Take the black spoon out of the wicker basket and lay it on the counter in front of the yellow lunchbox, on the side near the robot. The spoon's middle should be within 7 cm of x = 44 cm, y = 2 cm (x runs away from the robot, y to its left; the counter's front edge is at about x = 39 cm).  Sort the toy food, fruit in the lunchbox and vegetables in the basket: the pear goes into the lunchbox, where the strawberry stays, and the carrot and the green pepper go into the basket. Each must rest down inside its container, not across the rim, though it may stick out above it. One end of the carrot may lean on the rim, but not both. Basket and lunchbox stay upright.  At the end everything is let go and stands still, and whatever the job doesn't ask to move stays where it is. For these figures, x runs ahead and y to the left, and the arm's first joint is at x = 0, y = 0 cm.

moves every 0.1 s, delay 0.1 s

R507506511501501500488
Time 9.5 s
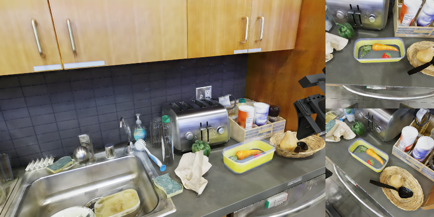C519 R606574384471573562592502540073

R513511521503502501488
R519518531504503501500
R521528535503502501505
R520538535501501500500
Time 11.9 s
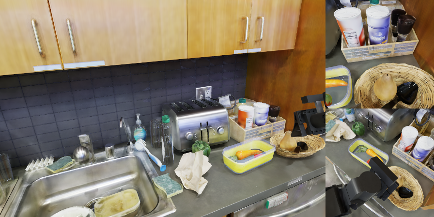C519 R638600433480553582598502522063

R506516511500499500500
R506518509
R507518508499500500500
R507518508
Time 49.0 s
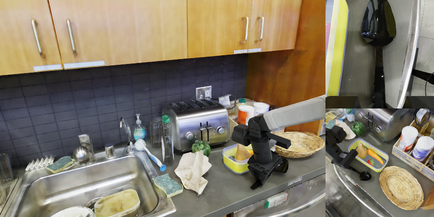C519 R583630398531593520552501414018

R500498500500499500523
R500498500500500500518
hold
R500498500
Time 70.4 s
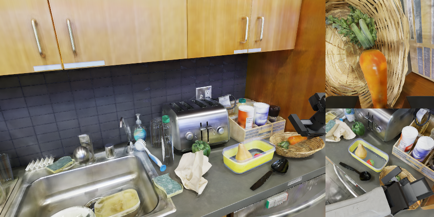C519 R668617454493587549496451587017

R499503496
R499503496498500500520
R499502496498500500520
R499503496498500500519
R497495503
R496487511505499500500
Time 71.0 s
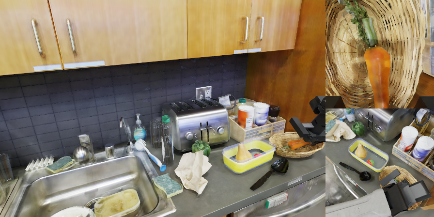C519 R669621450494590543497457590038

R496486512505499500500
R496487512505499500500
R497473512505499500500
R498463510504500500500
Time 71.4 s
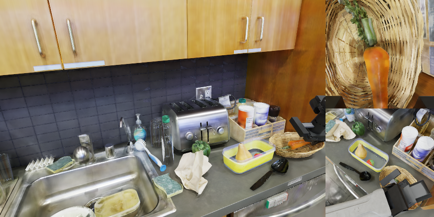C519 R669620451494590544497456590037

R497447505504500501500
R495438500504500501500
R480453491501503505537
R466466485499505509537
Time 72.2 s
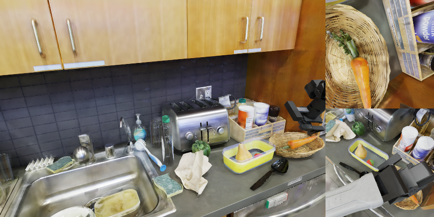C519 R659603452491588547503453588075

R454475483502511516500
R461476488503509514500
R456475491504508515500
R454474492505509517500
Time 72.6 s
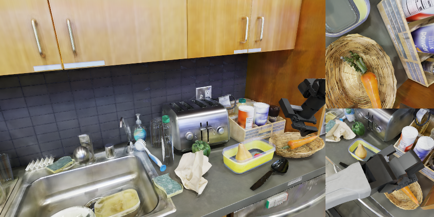C519 R647602447486589544516458589074

R451474490505510518500
R459473494506508516500
R456471495507509516500
R454471495507510517500
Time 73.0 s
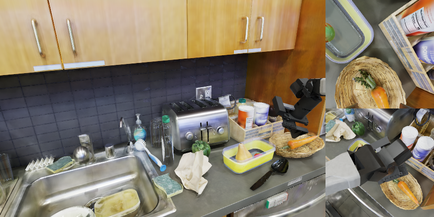C519 R637602443481588544527462589074

R450472492506511519500
R458472495506508516500
R456471495506508517500
R455472494506509518500
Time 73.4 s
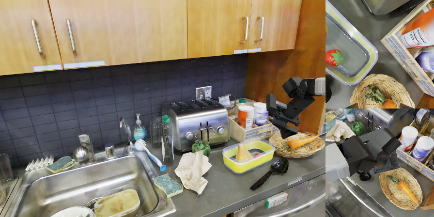C519 R625600440476586545538466586074

R451473491506511520500
R458473494506508517500
R455471495506508518500
R455470495506509518500
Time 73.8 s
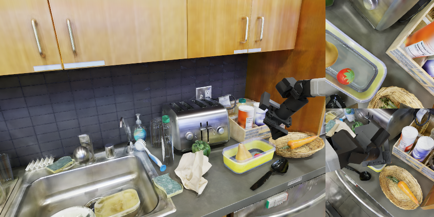C519 R614600437471584547549471582074

R451471491506510520500
R458472492506508517500
R457471493506508517500
R456471494506509518500
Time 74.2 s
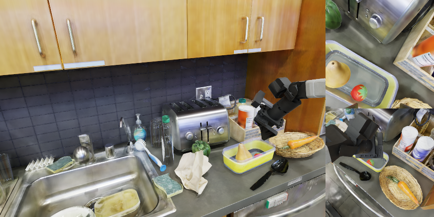C519 R602598434465580549558478578074

R453471492505511519500
R461472493505509516500
R459471493505509517500
R460471493505511517500
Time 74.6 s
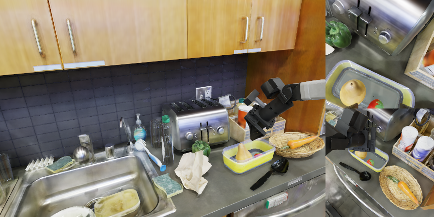C519 R589597431459576550565486574074

R457472492505512518500
R464472494506510516500
R461474495506509515500
R460476498506510515500
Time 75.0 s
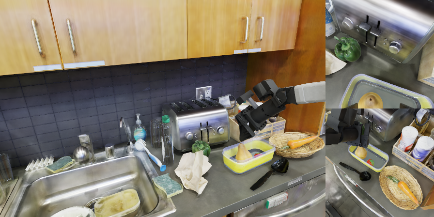C519 R578597428455572553572494569074

R456477499505511516500
R464480499505509514500
R463490502504508512500
R463499507503507510500
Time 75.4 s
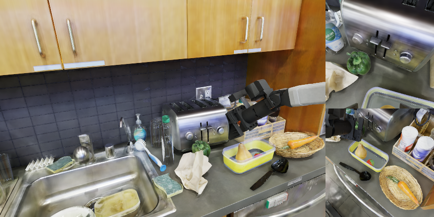C519 R565594426451566557577501564074

R459507510502507509500
R465508509502506508500
R465509511502504507500
R469504514504504507500
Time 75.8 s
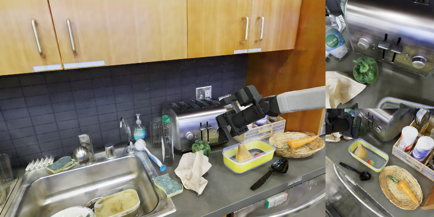C519 R556599427452566558579504561074

R469500518505504507500
R471500515505503506500
R474499512504502505500
R477497510504502505500
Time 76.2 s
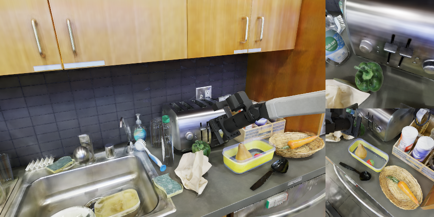C519 R550604430452565559580504560074

R481496510504502505500
R483496509504502505500
R484495508503502505500
R483495508503502505500
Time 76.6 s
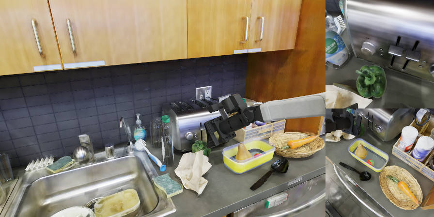C519 R546606431452564560580504560074

R482495507503501505500
R483496505503501505500
R486496504503501504500
R488495503502501504500
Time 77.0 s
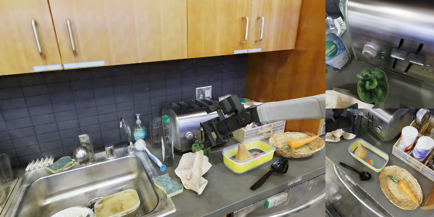C519 R544607433452564560580504560074

R489493504503501504500
R490491504503501505500
R491492504503501504500
R491492504503501504500
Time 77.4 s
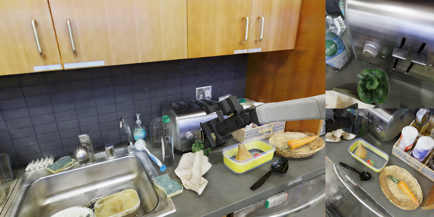C519 R543608433452564560580504559074

R491492503503501504500
R493494502502501503500
R496496502
R499499501
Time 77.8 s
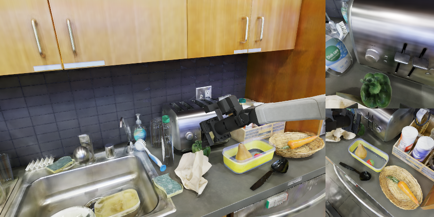C519 R541606433450561562581505559074

hold
R502502500
R502503500
R502503500
R502503500
R502502500
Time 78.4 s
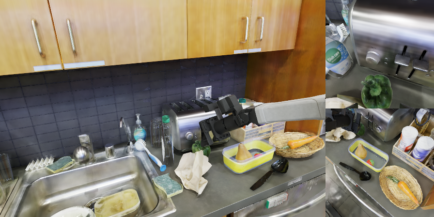C519 R541606434450560563581506559074

hold
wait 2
R497507504
R492514509
R490519511
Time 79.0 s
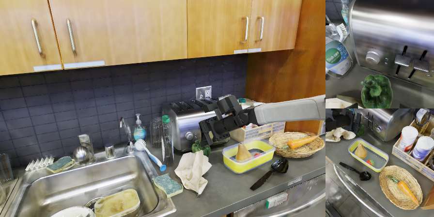C519 R540606435450560563581506559074

R491521510
R494517507
R495510505
R497506503
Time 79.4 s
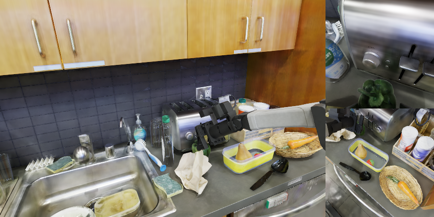C519 R537613439450560563581506559074

R497504502
R497507501
R498510501
R498513500497500498500
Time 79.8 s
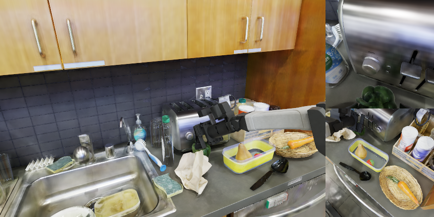C519 R535613441449558564581506559074

R499513498497500498500
R501511496497500498500
R502508494497500498500
R502506495497500498500
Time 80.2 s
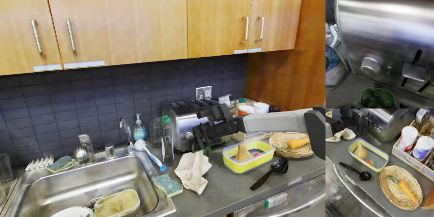C519 R534615442449558564581506559074

R502506495497500498500
R502506495497500498500
R501505495497500498500
R501504496
R500503497
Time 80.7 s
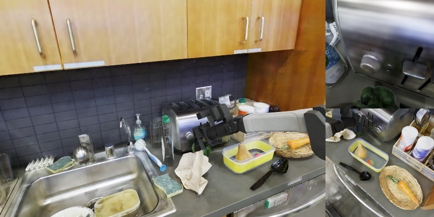C519 R535616441450560563581506559074

R499501498
hold
hold
hold
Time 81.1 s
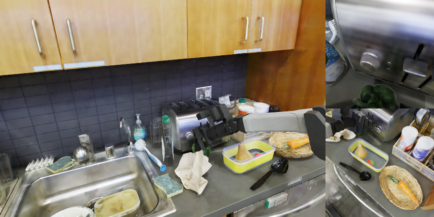C519 R535617441451561562581506558074

hold
hold
hold
R500500501500500500493
R500500501500500500493
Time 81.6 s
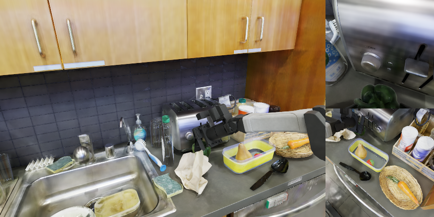C519 R535616441451561562581506558072

R500500500500500500487
R501500500500500500487
R501500500500500500487
R501500500500500500487
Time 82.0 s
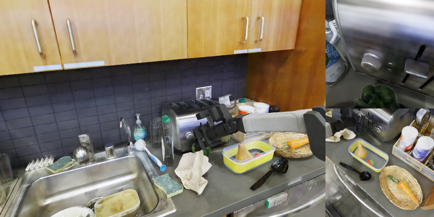C519 R535616441451561562581506558066

R501500500500500500493
R501500500500500500493
R501489499501500501493
R501477498
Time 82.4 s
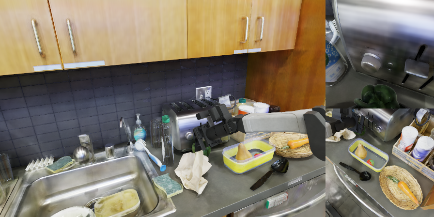C519 R535616441451561562581506558066

R502457497503500503490
R502436496505500504490
R502417495508500506490
R500419497509500507490
R498425500510500507490
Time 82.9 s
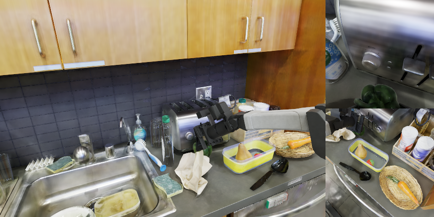C519 R536612439451562561581506558065

R498421500511500508490
R499429498510500507490
R499428497510500507490
R499434498509500507490
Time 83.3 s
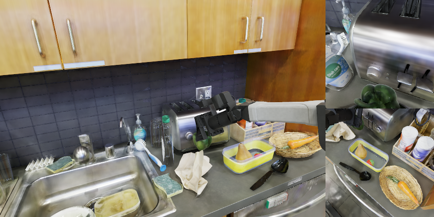C519 R535601440449557565581506559065

R499441498508500506490
R500449499507500506490
R500455498506500505490
R500457498506500505490
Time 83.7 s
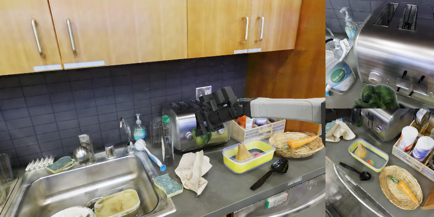C519 R535597440448554566581506559065

R500457498506500504490
R500459498506499504490
R500467499505500504490
R499479500503500503490
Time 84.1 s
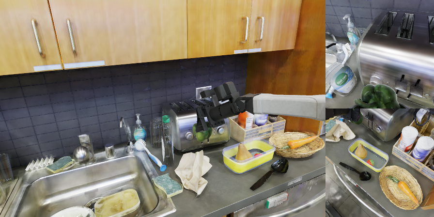C519 R535589439447551567581506559065

R499494501
R498507501
R499512500
R499513500
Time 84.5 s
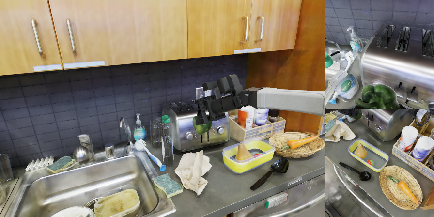C519 R535582439445547569580506559065

R499512500
R500512501
R500512501
R499512500
R499512501
R500512501
R513510499498501498490
R527507498497503497490
R541502497496504497490
R549480498499505499490
R555455502503506502490
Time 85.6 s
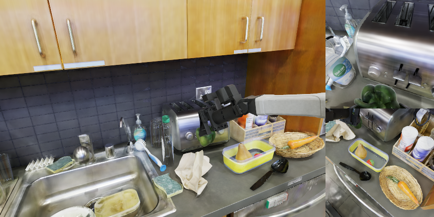C519 R540596436450558565582506557065

R543443504506505504490
R541446501506505503490
R541459497503504502490
R547474493500505500490
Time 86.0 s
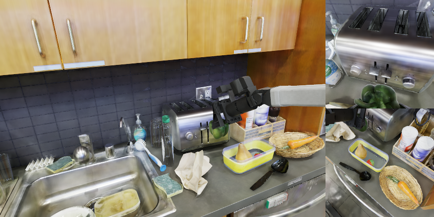C519 R555586438455556570586506550065

R539480494499503499490
R545481496499505499490
R547478495500506499490
R551477491500507499490
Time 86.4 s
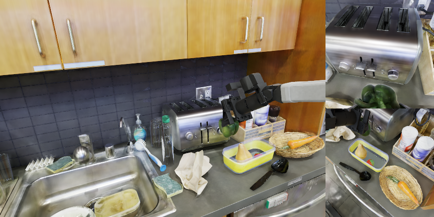C519 R565587439460559570589506545065

R542475493501506500490
R543474494501507500490
R545477495501508500490
R552482493500510500490
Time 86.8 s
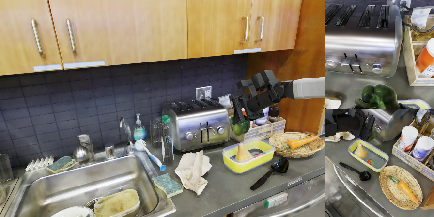C519 R577585438466560572592506539065

R545483493500509500490
R546483495501510500490
R547482496502512500490
R552483495502513500490
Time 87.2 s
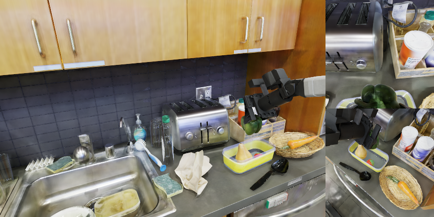C519 R589585438472562573595506531065

R545481496503512500490
R547480498504513500490
R547480498504514500490
R551481499504516500490
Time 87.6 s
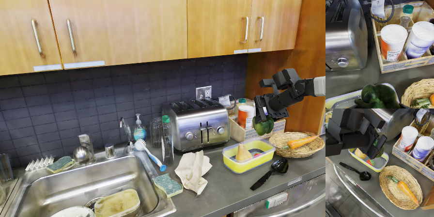C519 R602586438481564575598506519065

R544480500505514501490
R546480499505514500490
R547480499505514500490
R551479500506516500490
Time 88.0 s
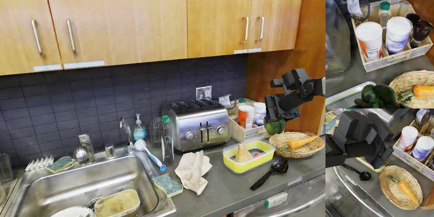C519 R614587439492565576600505506065

R544478499506514500490
R544483499506514500490
R544487500507513500490
R548491501507514500490
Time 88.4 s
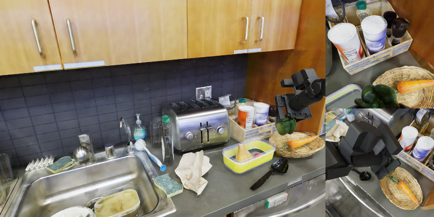C519 R626588439502565576600505493065

R541487501507512500490
R534494503508511500490
R526504505508509500490
R525516504507508500490
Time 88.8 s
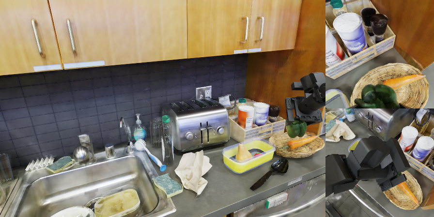C519 R637592439511565575598504482065

R521510504507506499490
R518514507507505499490
R513517509507504499490
R509523508506503499490
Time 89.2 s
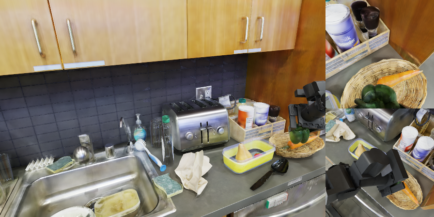C519 R641600439514563576598505479065

R509526506504503500490
R509521505504503500490
R509514506505502500490
R509508507505502499490
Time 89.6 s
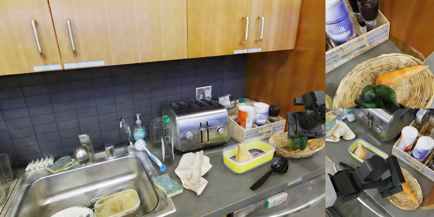C519 R641609439514564576597505478065

R509505507505502499490
R509506505504502499490
R509508503503502499490
R509510502502502499490
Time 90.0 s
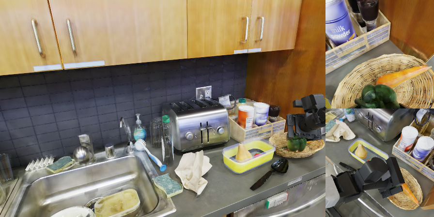C519 R641610440514562577597505478065

R509511502502502499490
R509508501502502499490
R509505501502502499490
R508504501
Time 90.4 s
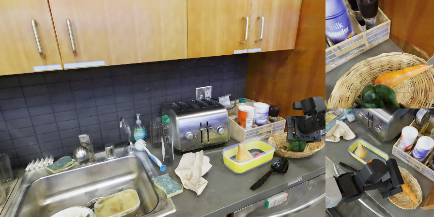C519 R641613440514562577597505478065

R508502501
R508502501
R508502500
R508502500
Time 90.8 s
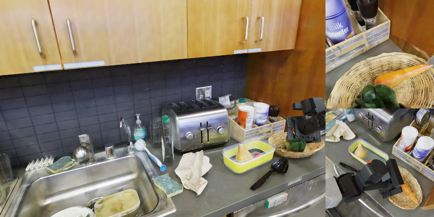C519 R641613440514561578597506478065

R507501500
R504500501
hold
hold
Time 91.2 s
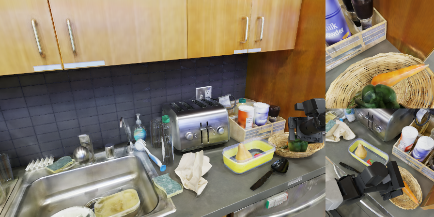C519 R643613440516560578597505476065

hold
hold
R499501499500500500514
R499501499500500500509
R499500499500500500507
